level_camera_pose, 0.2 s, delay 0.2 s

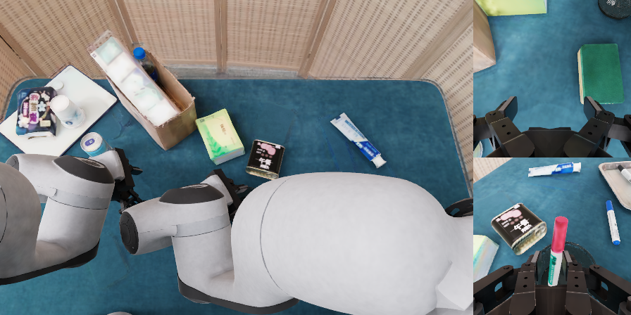R 37 745 185, 61 71 37, 51 0 -86, 28. L -223 789 216, 43 88 19, 39 0 -92, 83. Camera 865, 2 93 36, 100 -2 0
R509686296561571537551500414028 L444697304543588519539500408083

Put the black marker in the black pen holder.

R505675293559572536552500414028 L444697304543588519539500408084
